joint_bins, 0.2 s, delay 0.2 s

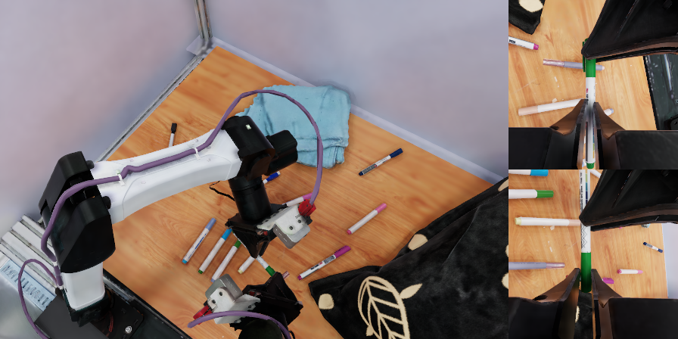R joints 66 82 43 7 19 -39, 229 17 139, 62 60 -51, 73 -19 66, 10. L joints -25 114 95 -81 49 76, 255 68 141, -44 -63 -64, -90 25 37, 9. Camera 148 2 772, 36 24 -90, 54 -84 -1

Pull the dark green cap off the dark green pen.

122 120 123 120 119 141 0 145 123 116 137 121 141 0
